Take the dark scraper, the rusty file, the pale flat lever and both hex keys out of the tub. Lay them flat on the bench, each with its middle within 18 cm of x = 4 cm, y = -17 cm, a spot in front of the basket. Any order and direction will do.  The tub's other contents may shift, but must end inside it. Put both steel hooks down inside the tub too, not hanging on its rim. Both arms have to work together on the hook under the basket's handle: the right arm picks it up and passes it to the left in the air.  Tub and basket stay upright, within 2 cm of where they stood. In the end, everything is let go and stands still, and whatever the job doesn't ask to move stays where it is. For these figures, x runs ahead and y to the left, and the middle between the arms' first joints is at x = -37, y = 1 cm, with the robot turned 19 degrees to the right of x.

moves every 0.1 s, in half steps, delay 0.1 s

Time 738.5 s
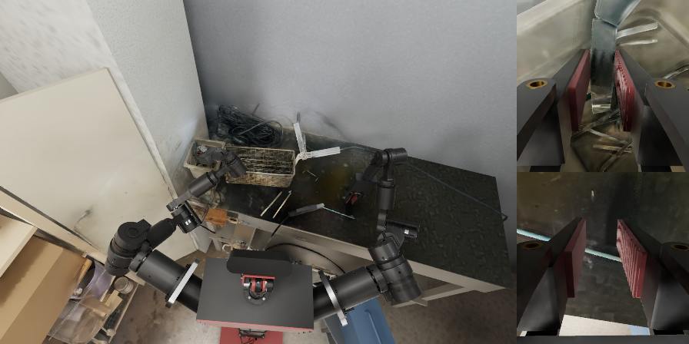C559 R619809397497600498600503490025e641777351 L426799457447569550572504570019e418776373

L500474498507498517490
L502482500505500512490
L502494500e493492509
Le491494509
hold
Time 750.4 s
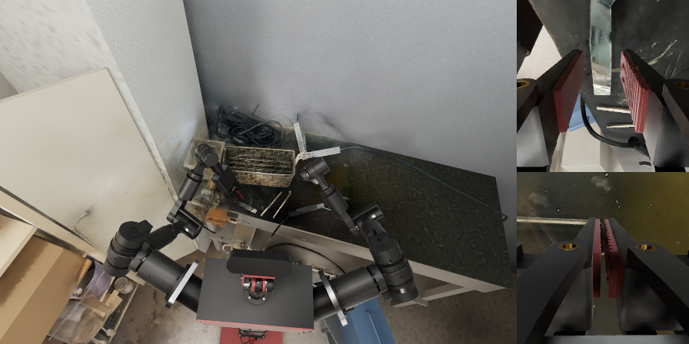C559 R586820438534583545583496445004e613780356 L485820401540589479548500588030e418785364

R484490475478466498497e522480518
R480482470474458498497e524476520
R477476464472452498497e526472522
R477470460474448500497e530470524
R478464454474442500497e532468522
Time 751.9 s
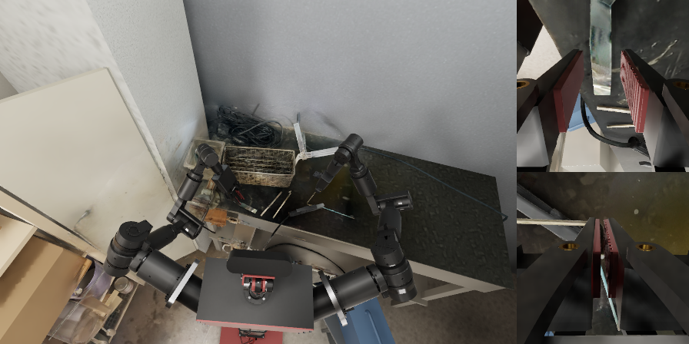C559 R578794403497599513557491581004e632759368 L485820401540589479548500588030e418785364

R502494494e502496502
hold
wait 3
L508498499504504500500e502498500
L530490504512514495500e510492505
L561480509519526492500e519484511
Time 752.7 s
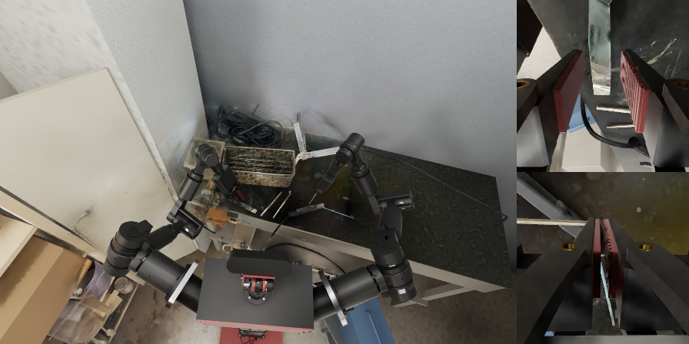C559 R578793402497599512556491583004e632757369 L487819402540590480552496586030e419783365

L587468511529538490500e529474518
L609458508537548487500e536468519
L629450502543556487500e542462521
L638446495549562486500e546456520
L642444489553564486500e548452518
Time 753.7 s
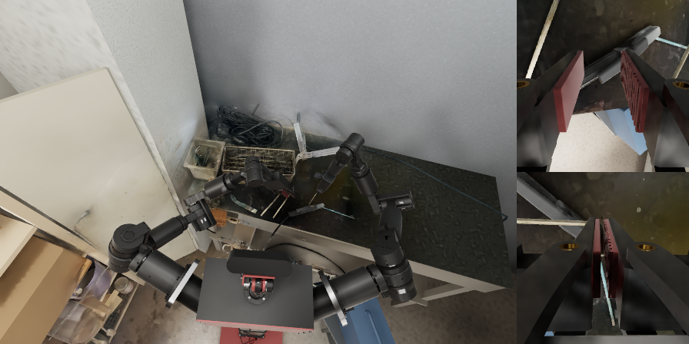C559 R578793402497599512556491583004e632757369 L550795396552585508583452472030e439764372

L578468470536540497500e530464504
L556480476526530500500e524472500
L533486485516518499500e514484499
L512494495506506500500e502496500
hold
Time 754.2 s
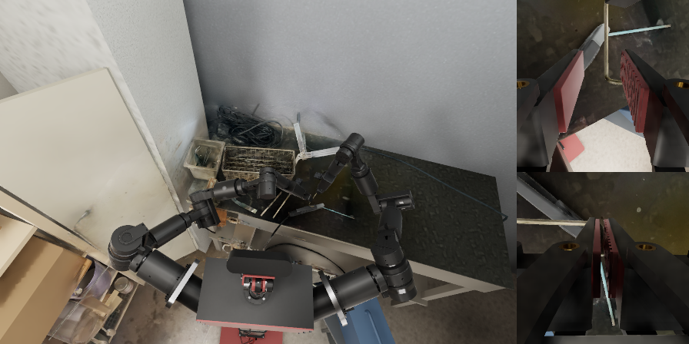C559 R578793402497599512556491583004e632757369 L563790391556582512572459444030e445757373

hold
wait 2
L506510498500498498500
L512520497498496498500
L514526495e493488513
Re520480502 L514524497498498500500e489478519
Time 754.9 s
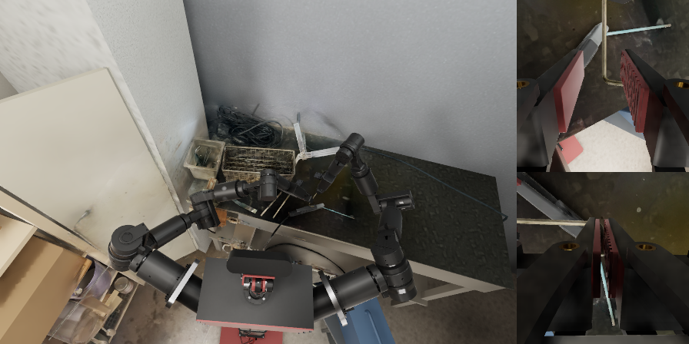C559 R578793402497599512556491583004e633757369 L565793389556582512572458445030e445757373

Re524476502 L512524503
L514522505
L512518503e495482512
L510514501e491476519
Re520480500 L506514506
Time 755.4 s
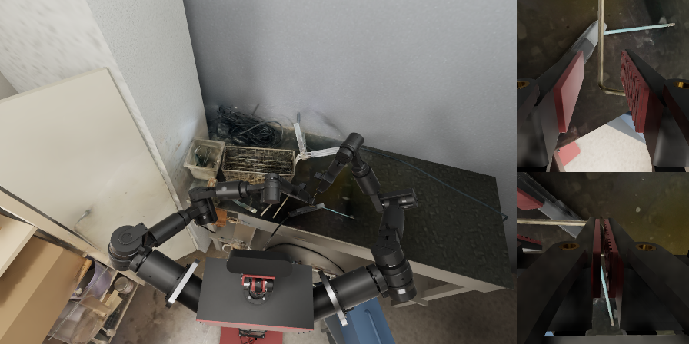C559 R578793402497599513555491583004e635755369 L569798390556582512572458445030e444754375

Re518480501 L504508502500498500476
L502504500500500500476
L500502500500500500485e496492506
hold
hold
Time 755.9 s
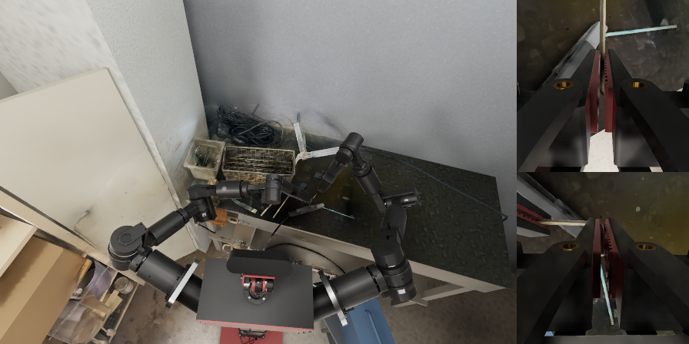C559 R578793402497599513555491583004e637753369 L569799390556582512573458446003e443752376

hold
R500500500500500500521 L500500500500500500496
R500500500500500500521
R500500500500500500518
hold
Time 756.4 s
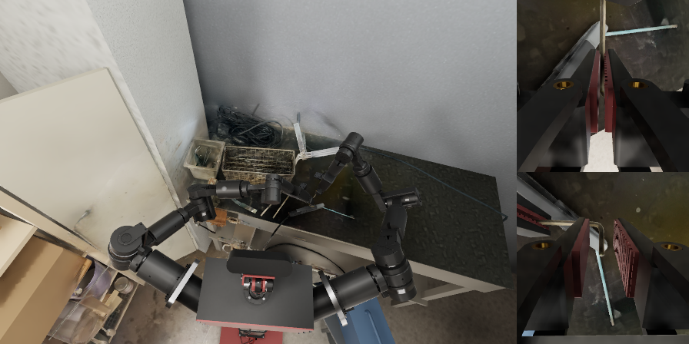C559 R578793402497599513555491583023e637753369 L569799390556582512573458446003e443752377

hold
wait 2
R500488498
R502480496
R502478498
R500478498 Le493476515
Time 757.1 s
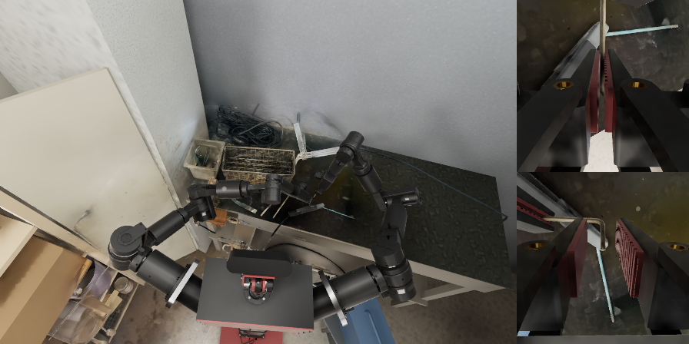C559 R578790402497599512555491583023e637751370 L569799391556582512573458446003e443751377

R500484498e512474505 Le491472519
R500482500e514468505 L496492502
R502476500 L498482496
R500472500 L500482494
R500472498 L500482494e493464519
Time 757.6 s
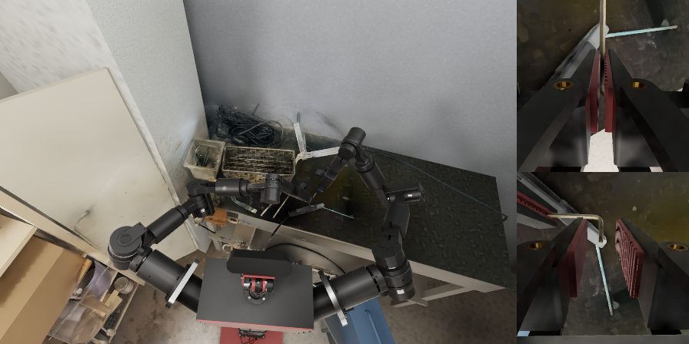C559 R578784401497599513555491583023e638745372 L569797391556582513573459446003e442748379

R500470500e507466508 L498480494e492460521
R500472500e511462507 L496480498
R502484500 L498490498
R500494500
hold
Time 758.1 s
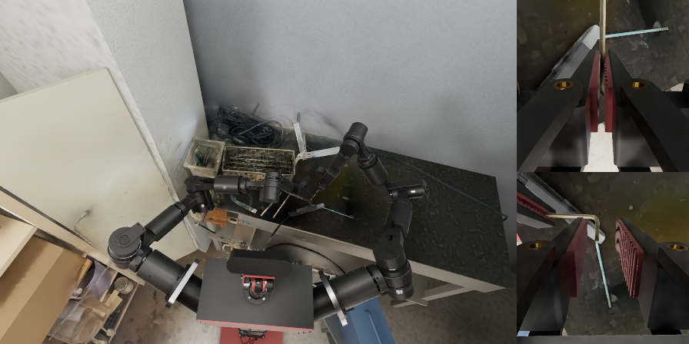C559 R578779401497599513555491583023e638740373 L569793390556582513573458445003e441744381

hold
hold
hold
hold
hold
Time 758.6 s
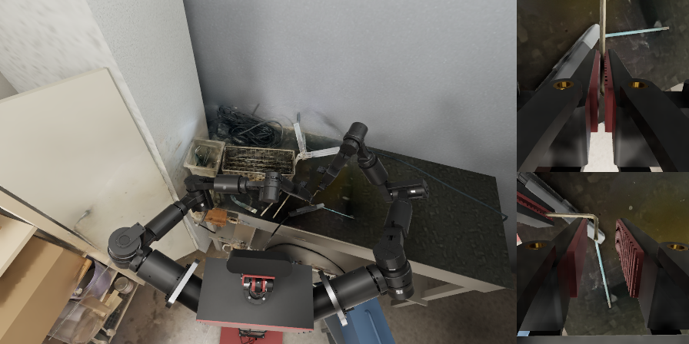C559 R578779401497599513555491583023e638740373 L568793390556582512573458446003e440744382

hold
L484502497500500502498e496504502
L444502496501498508498e479516508
L400498500505494514498e463528511
L376492506507490515498e453536512
L381488511507490511498e453534510
L419490512506492506498e464524507
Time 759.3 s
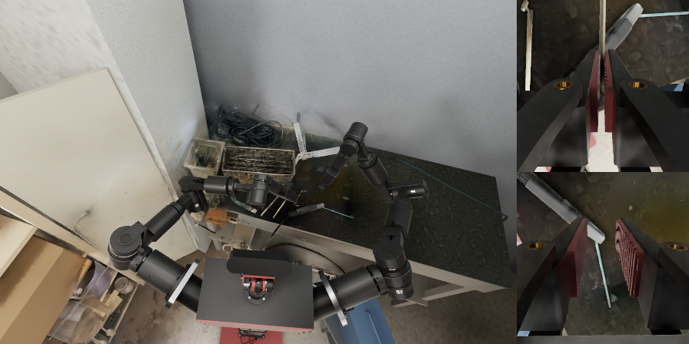C559 R578779401497599513555491583023e638740373 L544792390546587519580468449003e434748383

L466498507e484510503
L492500503
hold
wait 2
L491496515e498498502
L469480561504494504498e488498505
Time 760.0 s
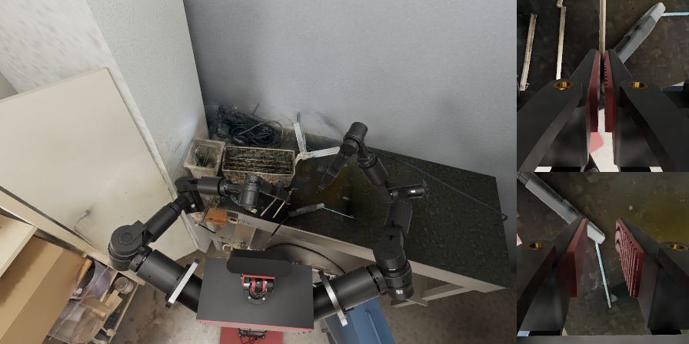C559 R578779401497599513555491583023e638740373 L539791392545587521581470450003e428751385

L431462616509488507498e481498510
L390452655509482511498e467498515
L345450675507476515498e457498517
L309456667501476518498e451500518
L283468645494476521498e449502516
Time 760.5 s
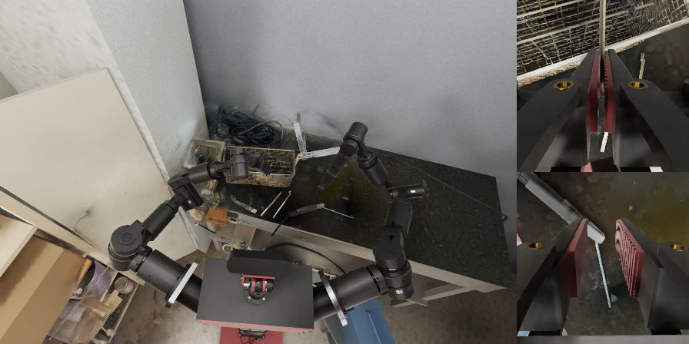C559 R578779401497599513555491583023e638740373 L507780430530589533590484460003e421751388

L268484612485478519498e449502514
L277496572481482518498e451504512
L298504538477486514498e455502510
L332508511477490510498e462502507
L377508498480492506498e472502504
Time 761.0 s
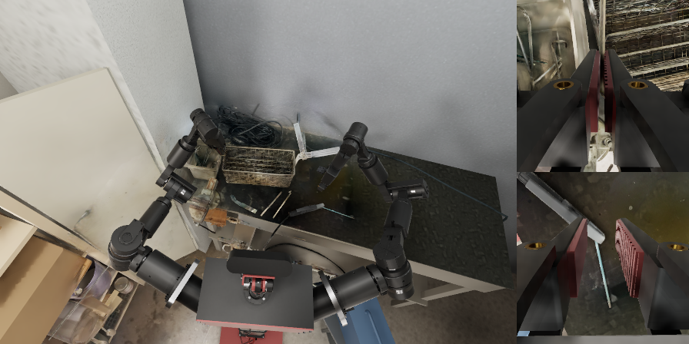C559 R578779401497599513555491583023e638740373 L452778447511597520596494474003e410751391

L429506494488496501498e482502503
L474502496e492500501
L494502498
hold
hold
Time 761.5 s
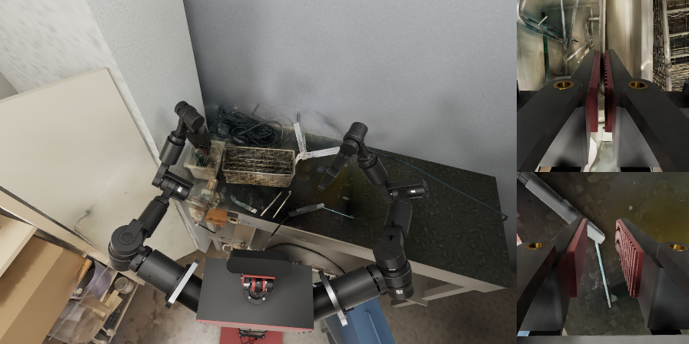C559 R578779401497599513555491583023e638740373 L443780447511598515597493476003e407755390

hold
L494574504490494501498e503532486
L476718500470486504498e504594454
L462758481467486509498e503606442
L476644474480492506498e501560464
L495538488
hold
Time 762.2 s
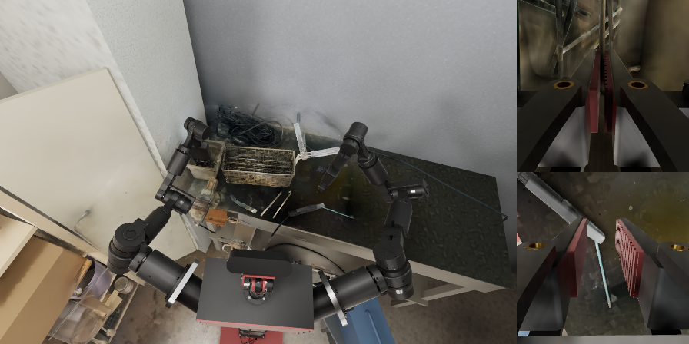C559 R578779401497599513555491583023e638740373 L438817445506600499599494485003e407767383

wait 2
L502508500
L502518500
L500520500
L500514500
L500514500
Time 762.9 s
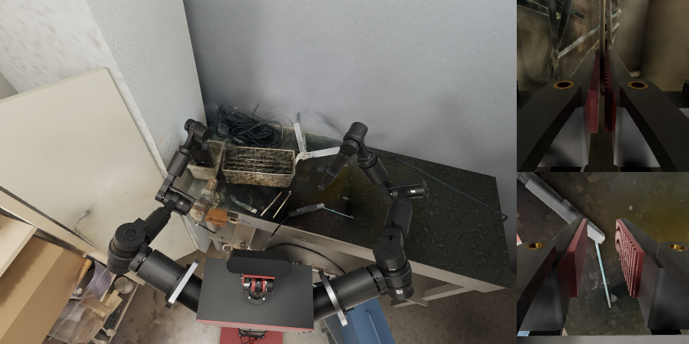C559 R578779401497599513555491583023e638740373 L438820445507600499599493485003e407769382

L500516500
L500512500
L500506500502500500520
L500502500502500500520
L500500498500500500518
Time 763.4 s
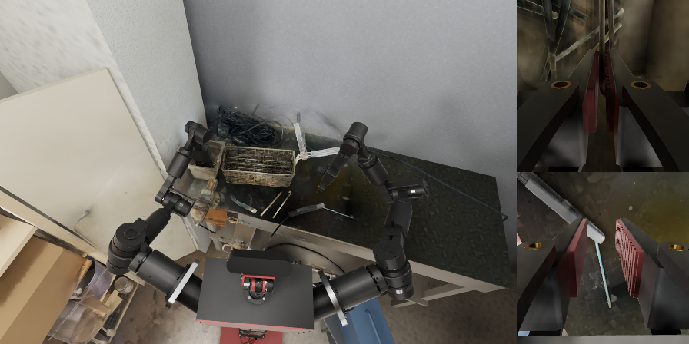C559 R578779401497599513555491583023e638740373 L438823445507600500599493485018e407770381

L500500500500500500505
hold
hold
hold
L500488500
L500476500
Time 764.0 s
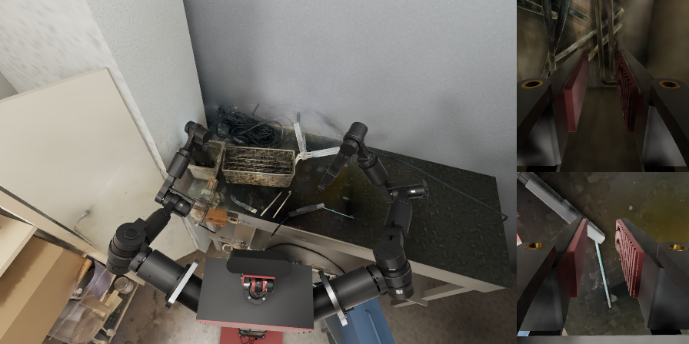C559 R578779401497599513555491583023e638740373 L438822445507600500599493485022e407770381

L500470500
L500470500
L500478502
L500490502
hold
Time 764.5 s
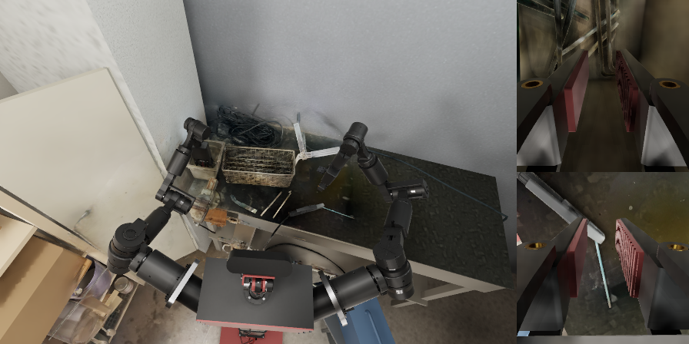C559 R578779401497599513555491583023e638740373 L438816445506600500599494484022e408768382

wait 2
L495494508506490504500e504506496
L480476528523470510500e511520483
L473458536537456513500e516532473
L480460526533466507500e514528475
L495482508514488503500e507514487
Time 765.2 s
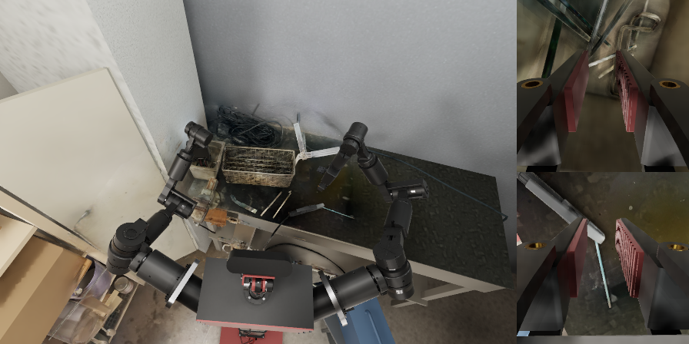C559 R578779401497599513555491583023e638740373 L434809451498598521600501509022e409771380

hold
hold
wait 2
L498502502502494500500e504502498
L494504506506482502500e511510491
L491504513514468505500e521516482
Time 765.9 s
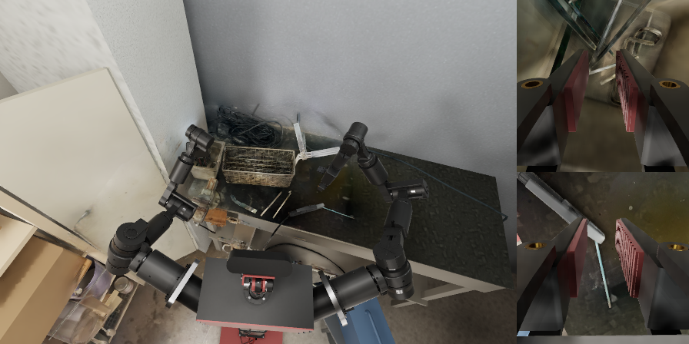C559 R578779401497599513555491583023e638740373 L433809452495597524599501517022e412774377

L489504517520456504500e528524474
L487500515524450504500e534526467
L489494511526452502500e533526465
L490490507526458500500e529524466
L492490503522466500500e524520472
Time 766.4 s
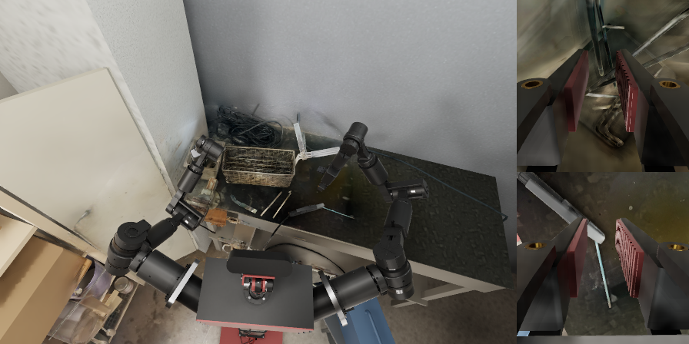C559 R578779401497599513555491583023e638740373 L429808456479590539581494558022e418779371

L496494500514480501500e515512481
L500498500504494500500e506504494
hold
hold
hold
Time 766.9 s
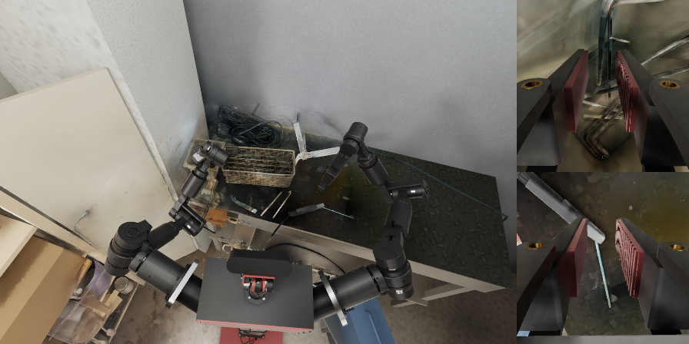C559 R578779401497599513555491583023e638740373 L429807456475587543576490564022e420781368

hold
L498504502
L496510504502500502500
L495516508
L493520509e472502506
L494518506e471500508
L492514507
L494512506
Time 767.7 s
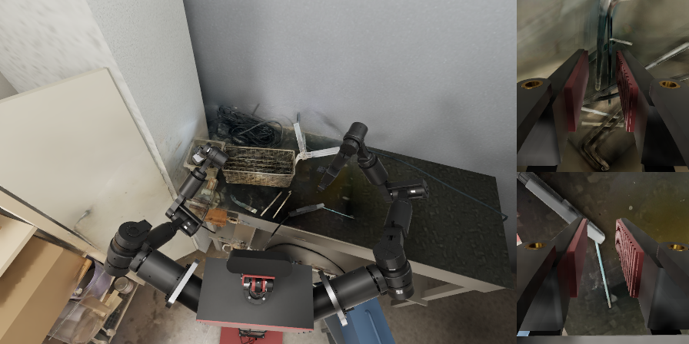C559 R578779401497599513555491583023e638740373 L428811458475587543576490564022e416782368

L496510506
L496510504e481498508
L496508502e479496508
L496504502500500500484
L498500502500500500484
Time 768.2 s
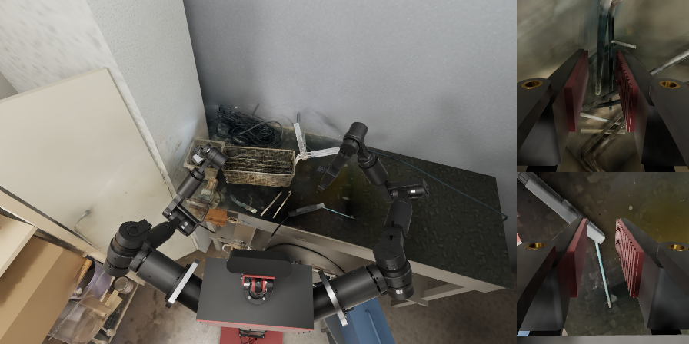C559 R578779401497599513555491583023e638740373 L427813459475587543576490564016e413782368

L500500500500500500491
hold
hold
hold
L500488502503498508493
L498476504507496517493
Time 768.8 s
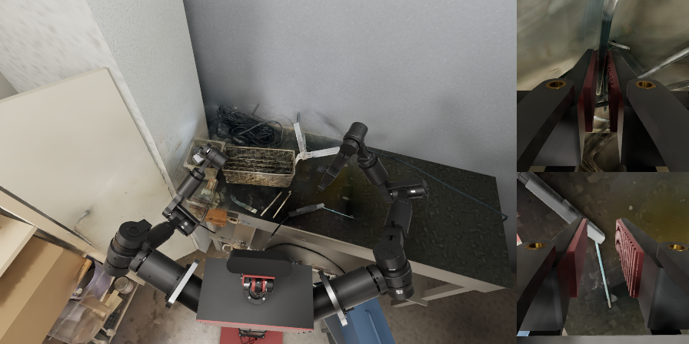C559 R578779401497599513555491583023e638740373 L428813459474586543576491564008e413782369

L498480504507496513493
L502480506507498513493
L500474506509496517493e501486512
L500480506507496511494e495488512
L498482506507498513494
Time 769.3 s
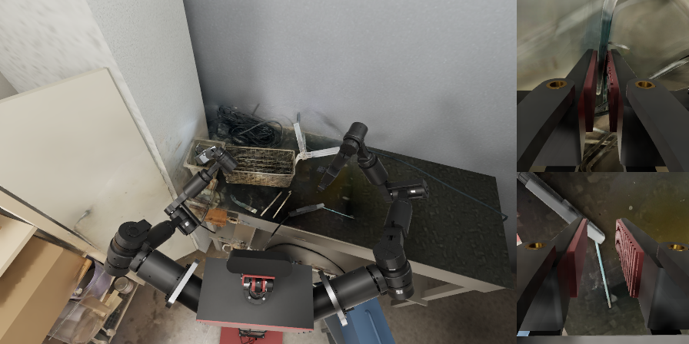C559 R578779401497599513555491583023e638740373 L427807461460578548574496567007e416779370

L500474506509496517494
L502482504505498512494
L502482506507498511494
L500474506509496517494
L502482504505498514494e501484514
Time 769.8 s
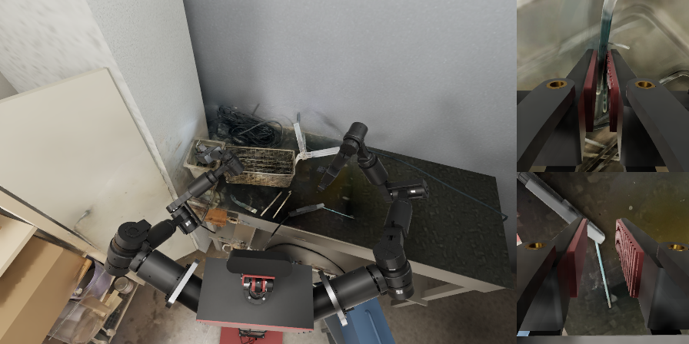C559 R578779401497599513555491583023e638740373 L426802462449568552571501570007e418777372

L504492502e493488513
hold
hold
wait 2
L504476504502500498494e501488512
L517412509502500494494e509450539
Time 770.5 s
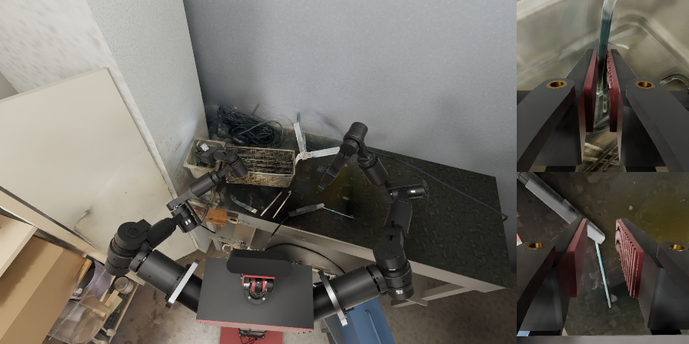C559 R578779401497599513555491583023e638740373 L427800462447567552571502570007e419771376

L529336510503502490494e517404567
L532286499505504488494e518370577
L523274484507506489494e514356571
L510308475506506494494e506374550
L502372480506504496494e504412530
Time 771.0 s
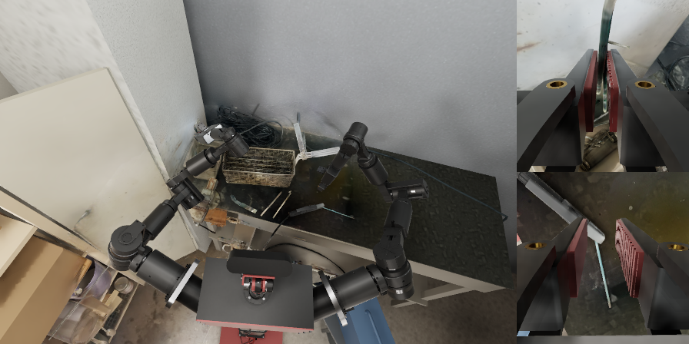C559 R578779401497599513555491583023e638740373 L432752459454570555573494568007e421749389

L501446490e501464510
L502488498
hold
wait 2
L517516493496504494494e502508498
L562556473488514477494e511530489
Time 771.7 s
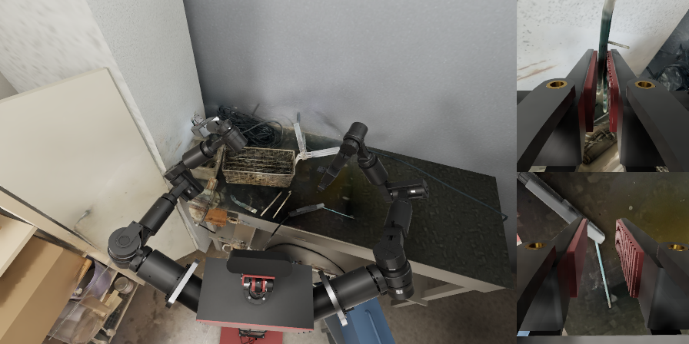C559 R578779401497599513555491583023e638740373 L434746458457570557574492566007e423743390

L616598441478522456494e520560476
L659624399469528436494e527584462
L672620364462530427494e530598447
L662598337456526423494e531604435
L635566331454518425494e529596430
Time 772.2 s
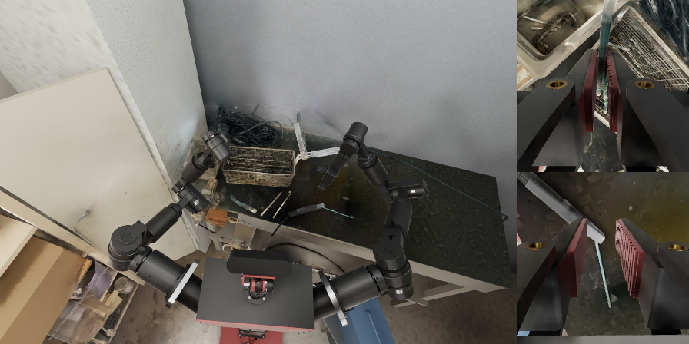C559 R578779401497599513555491583023e638740373 L472773430516592536575465556007e428760381

L600536348457512433494e523584430
L567514380466508449494e517564440
L534504427480504470494e511538461
L512502473491502489494e505514484
L504500494
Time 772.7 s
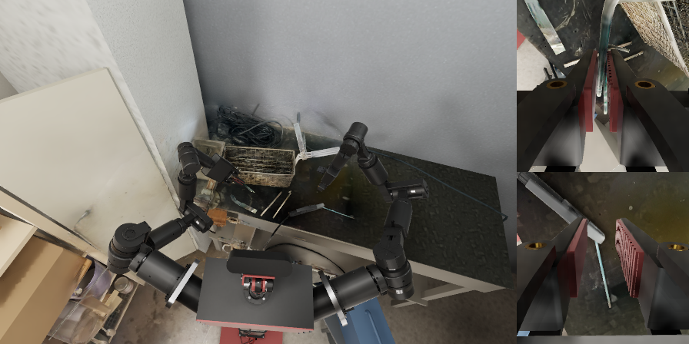C559 R578779401497599513555491583023e638740373 L487777404552585511562454563007e432775369

hold
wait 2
L508516501496498498494e495510492
L527560506484490495494e484536471
L543616509471480494494e472562446
L543660509463472495494e462574425
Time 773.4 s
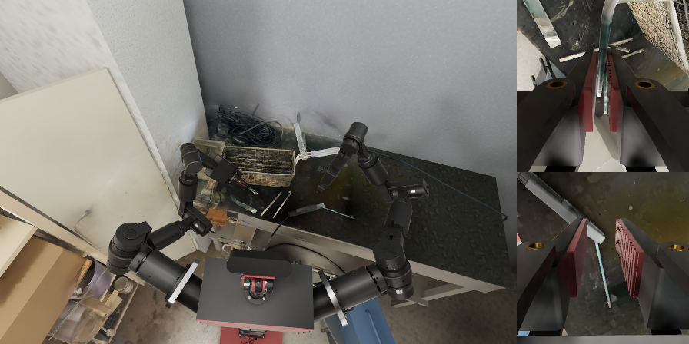C559 R578779401497599513555491583023e638740373 L493788406555583506556458572007e429781363

L532680501463470495494e459574417
L518666495470472496494e464560423
L505612492480482500494e476536448
L499550492490494501494e490514479
L500510498
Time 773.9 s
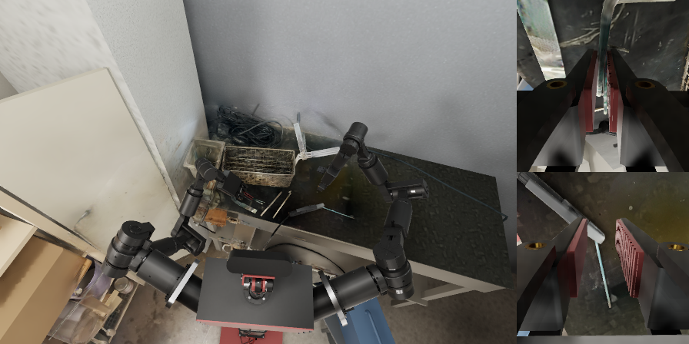C559 R578779401497599513555491583023e638740373 L498821405556583498540475588007e422793349

hold
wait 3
L502512500
L502522500502498500494
L500520498e462508501
L500514498e453504512
